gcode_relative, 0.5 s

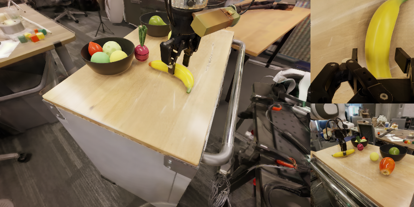R 503 46 30, 0 0 -100, 43 90 0, 61. Camera 407 443 300, 27 -62 -73, -91 -40 0

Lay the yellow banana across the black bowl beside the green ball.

G91 G1 X0.2 Y0.0 Z0.1 A0.4 B0.3 C-0.2 S8.7
